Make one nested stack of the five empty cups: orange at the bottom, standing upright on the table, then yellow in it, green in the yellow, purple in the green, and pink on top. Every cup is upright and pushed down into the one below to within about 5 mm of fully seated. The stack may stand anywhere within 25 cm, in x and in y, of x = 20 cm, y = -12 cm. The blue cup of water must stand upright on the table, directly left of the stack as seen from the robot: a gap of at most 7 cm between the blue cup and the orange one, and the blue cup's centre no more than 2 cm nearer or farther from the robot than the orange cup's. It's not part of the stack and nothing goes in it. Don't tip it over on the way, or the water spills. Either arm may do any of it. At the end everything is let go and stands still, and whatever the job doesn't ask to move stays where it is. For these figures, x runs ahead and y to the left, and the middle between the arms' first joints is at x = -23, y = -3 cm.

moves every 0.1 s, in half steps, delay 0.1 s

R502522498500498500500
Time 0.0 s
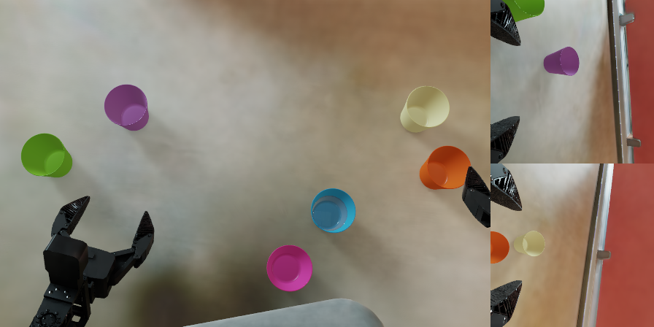C579 R592696291485559580599501517093e568685175 L449726281520556581597502475092e417657151

R502546498500494500500
R503568492496496501500
R505572491496496501500e509484460
R503572492496494501500e523480459
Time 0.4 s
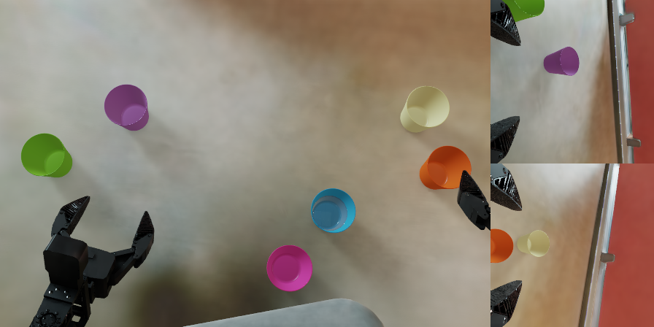C579 R592704292483558580598501521093e565685171 L449726281520556581597502475092e417657151

R509574489496492499500
R505570491496492501500
R503570492496494501500
R501558494498492500500e541480476
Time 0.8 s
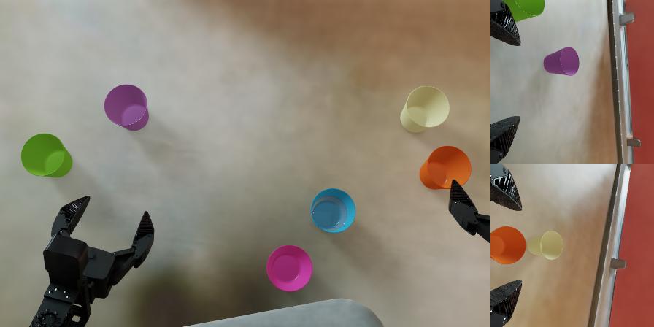C579 R593717291479559578597500526093e569682166 L449726281520556581597502475092e417657151

R499552494498492500500e553476476
R505544489495492497500
R499536492496492501500
R499526496498492500500
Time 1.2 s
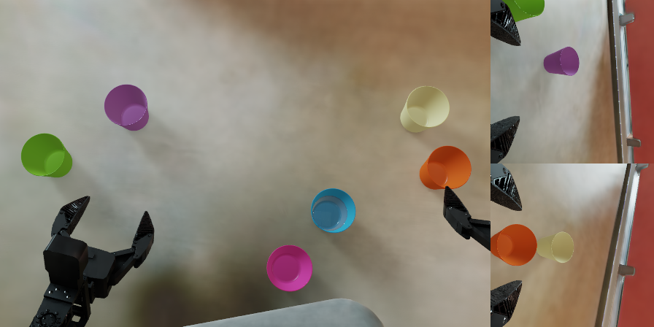C579 R593726290475560576595500531093e576679163 L449726281520556581597502475092e417657151

R500522498498492500500e538486497
R500520498498492498500e542484496
R501524494498492498500
R497522496498494500500
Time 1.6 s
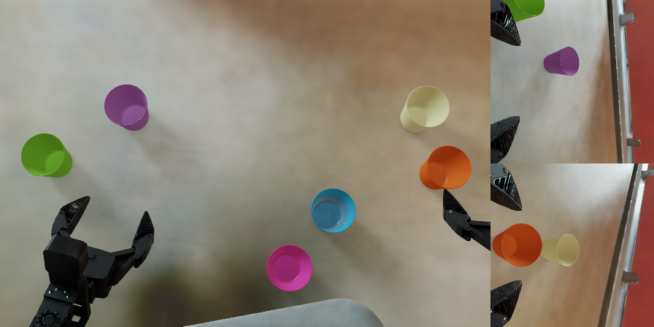C579 R593729290471561574593499536093e581677163 L449726281520556581597502475092e417657151

R499518496498494500500
R500512500
R502512500e518492500
R500512500e518492500
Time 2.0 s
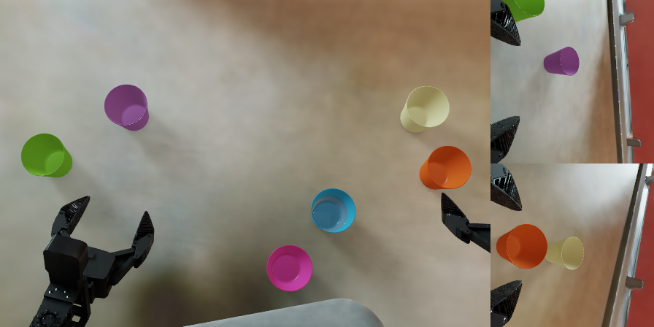C579 R593732290469561573592500539093e583676164 L449726281520556581597502475092e417657151

R499516496498496498500
R497512496
R500504498
hold
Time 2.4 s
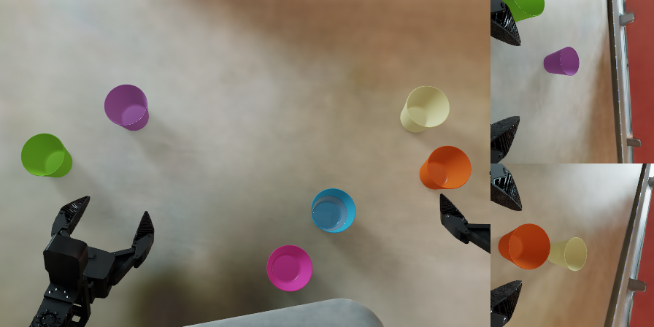C579 R593734289468562572591500541093e585675164 L449726281520556581597502475092e417657151

hold
R492516517
R487530534
R482536543
R484534545
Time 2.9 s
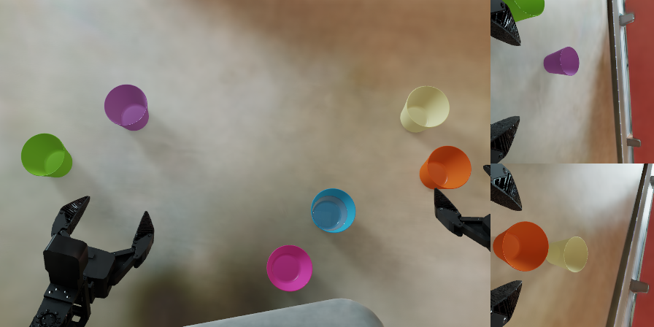C579 R592738293468562572591500541093e585677167 L449726281520556581597502475092e417657151

R488522530500500500487
R494510513500500500487
R499504504500500500474
R498504502500500500480
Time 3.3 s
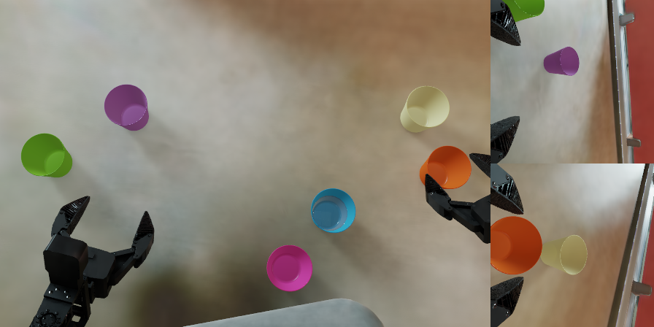C579 R590742298468562572591500541078e585679172 L449726281520556581597502475092e417657151

R498502502500500500487
R500500500500502500488
R494484501500500500488
R490470501
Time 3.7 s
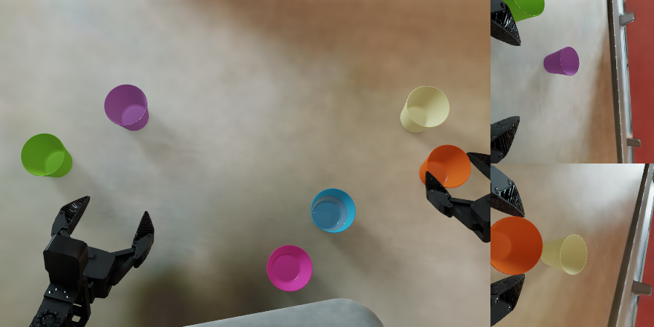C579 R590742298469562572591500540078e585679172 L449726281520556581597502475092e417657151

R467454509502496500490
R447450511
R441456514502494500490
R449464511500494502490
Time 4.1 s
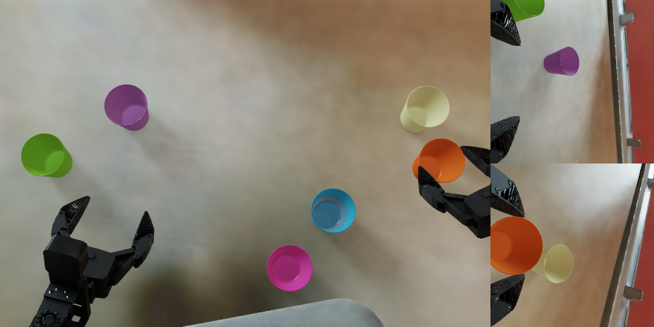C579 R583734300467562571591499542078e585679172 L449726281520556581597502475092e417657151

R475480508
R491488505
hold
hold
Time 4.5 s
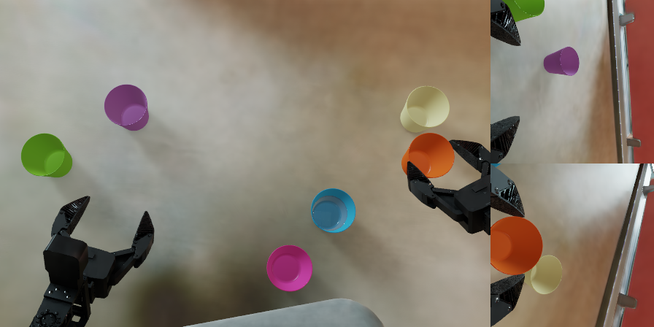C579 R578730301466562571590500544078e584680173 L449726281520556581597502475092e417657151

R475502506
R451504509
R431502514502496500490
R430502516
R428504516
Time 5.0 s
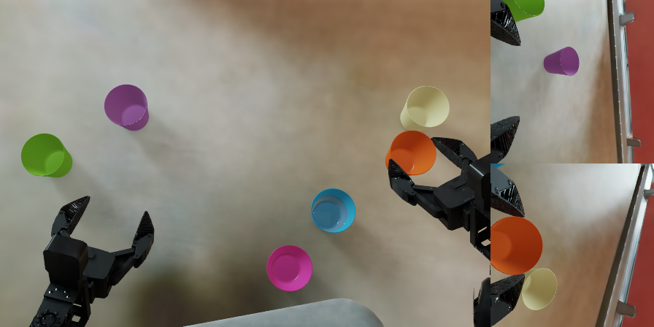C579 R569732303466562570589499545078e582681174 L449726281520556581597502475092e417657151

R426502516
R425502514500498502490e492508517
R428502516e497508519
R429504514500496500490
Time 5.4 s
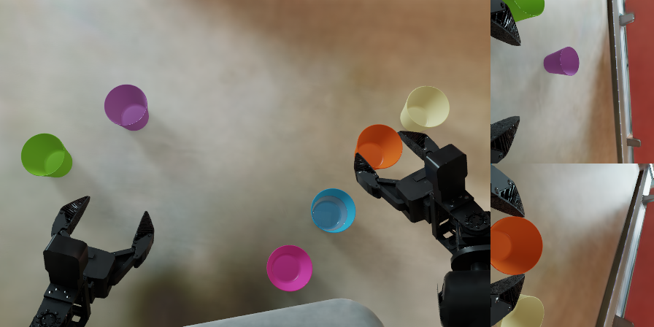C579 R555733306465562570589499545078e578683177 L449726281520556581597502475092e417657151

R427502514
R435502513500496502490
R443500512
R459506510
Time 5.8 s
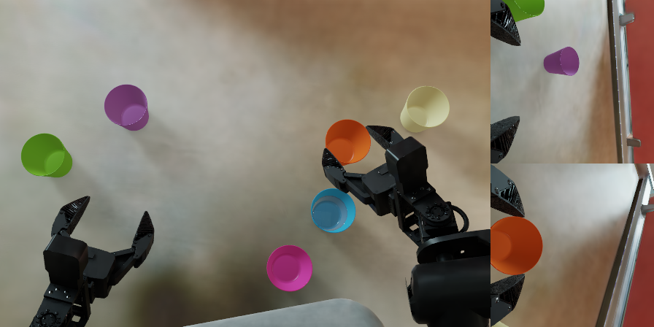C579 R542734308463562569588500547078e576685181 L449726281520556581597502475092e417657151

R463508509500498500490e508502515
R475512506e518498514
R484514504
R488516502500498500490
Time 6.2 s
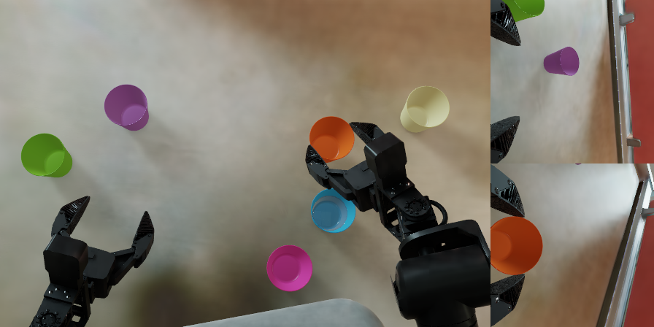C579 R536735310463562569588500548078e576686183 L449726281520556581597502475092e417657151

R492516501
R496518501
R498516502e515496504
R498512500e517496506
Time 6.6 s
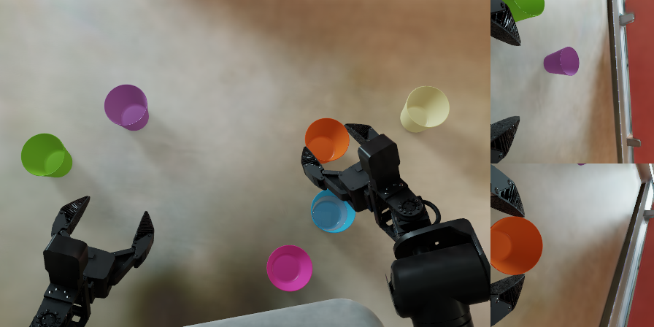C579 R535739310462562569588500548078e577686184 L449726281520556581597502475092e417657151

R500510500
R498512500
R500514500
R500508502
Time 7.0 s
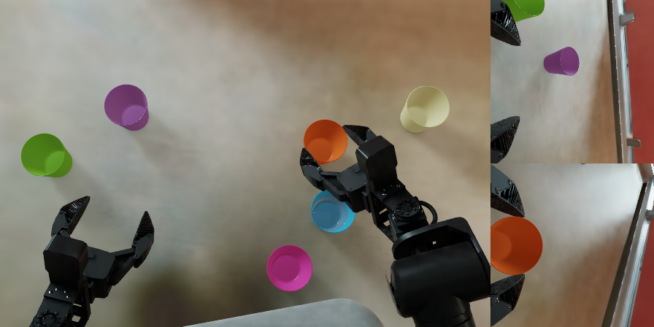C579 R535741310462562569587500548078e578685184 L449726281520556581597502475092e417657151

R500506502500498500515
R500504502500498500515e513496504
R500504500500500500513
R500500500500500500506
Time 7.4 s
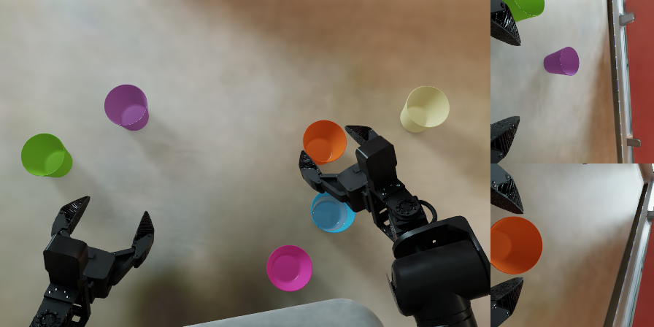C579 R535742310462562568587500549088e579685185 L449726281520556581597502475092e417657151

hold
hold
hold
R507474493
R514448488
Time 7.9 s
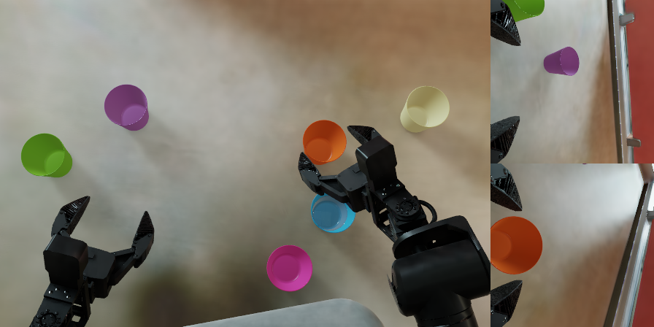C579 R535741310462562568587500549092e580685185 L449726281520556581597502475092e417657151

R538448497
R557466504
R572488510502504498500
R572498512
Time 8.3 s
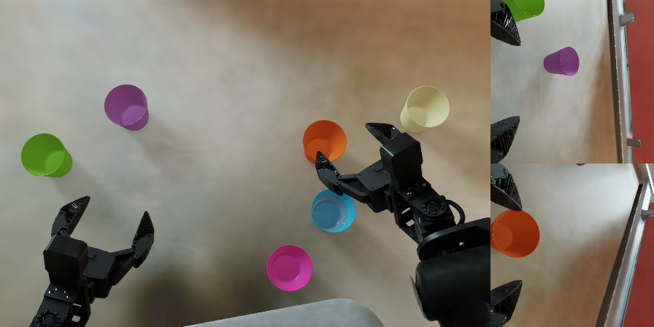C579 R543733309461562569587500549092e584683183 L449726281520556581597502475092e417657151

R572506510
R575506514
R575504516500504500500
R575502518
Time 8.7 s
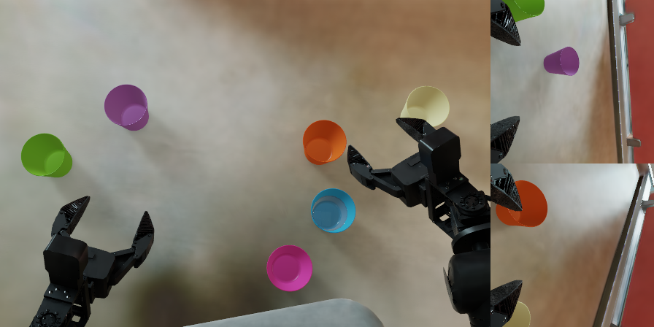C579 R556733312462561569588500548092e589681184 L449726281520556581597502475092e417657151

R573504516
R573502516
R564502513500504500500
R558502512e505498509
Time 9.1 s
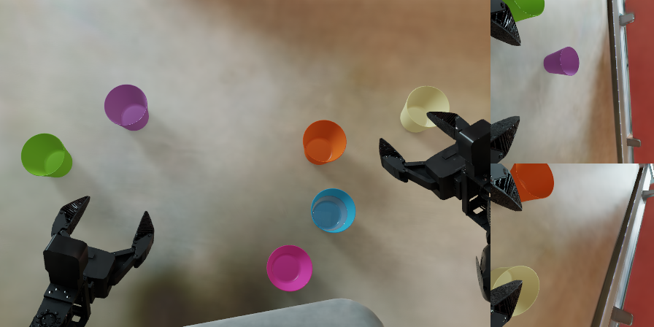C579 R570734315463561570588500547092e593679186 L449726281520556581597502475092e417657151

R544500510
R538500511
R529500508500502498500
R527500506
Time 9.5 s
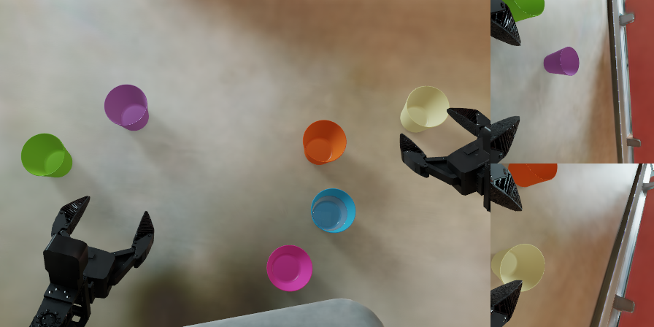C579 R578734316464561570589500546092e595679187 L449726281520556581597502475092e417657151

R523500505500502500500
R523502505
R519500503
R517500504500502500500
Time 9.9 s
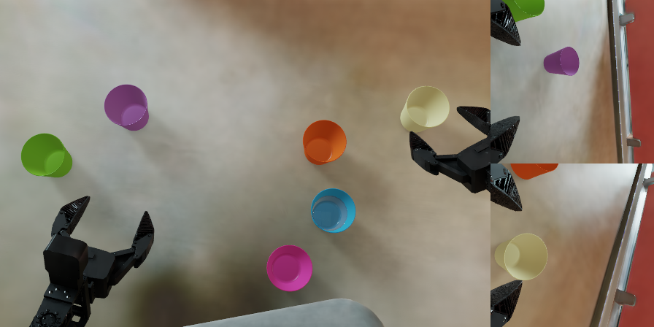C579 R582735317464562570589500545092e596678188 L449726281520556581597502475092e417657151

R513500504
R513500504
R515498504
R515498504
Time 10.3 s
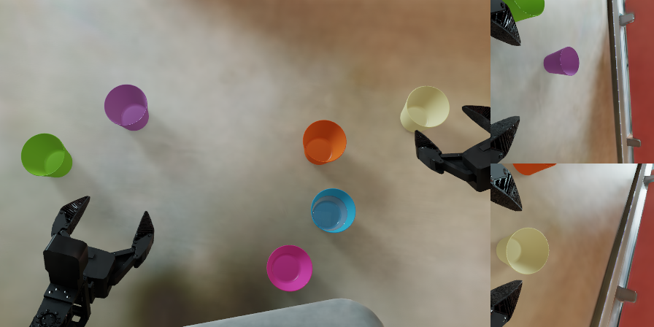C579 R584735318465562570589500545092e596678189 L449726281520556581597502475092e417657151

R510500503
R504500501
hold
hold
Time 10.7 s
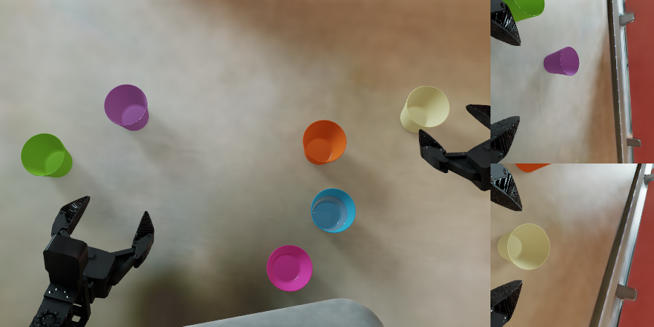C579 R586735318465562570589500545092e597678190 L449726281520556581597502475092e417657151

hold
R494514517
R486528532
R479538539
R477538540
R485524526500502500488
